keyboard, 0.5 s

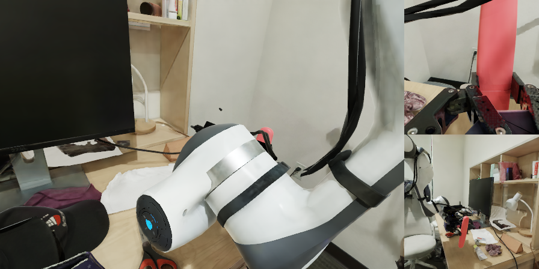R 160 287 435, 58 25 77, 80 1 -61, 42. Camera 440, 4 43 90, 100 -9 0

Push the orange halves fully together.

> f28 w3 i5 q2 l4 x40
